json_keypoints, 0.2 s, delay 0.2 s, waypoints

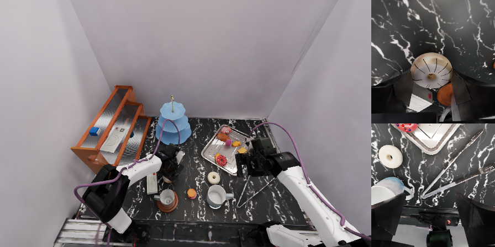R 239 -247 174, 41 4 -91, 10 -100 0, 91. L 265 141 34, 25 -17 -95, -53 -85 1, 66. Camera -77 50 847, 68 1 -74, 4 -100 2
{"right": {"points": [188.9, -252.0, 283.2, 233.2, -191.9, 174.1, 244.1, -302.2, 174.1]}, "left": {"points": [234.9, 160.6, 148.2, 242.4, 104.2, 34.1, 287.7, 177.1, 33.4]}}

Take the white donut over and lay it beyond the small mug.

{"right": {"points": [188.4, -250.6, 282.4, 233.5, -191.4, 173.2, 243.0, -301.8, 173.5]}, "left": {"points": [232.3, 162.0, 147.7, 250.3, 123.8, 33.1, 274.2, 162.2, 32.9]}}
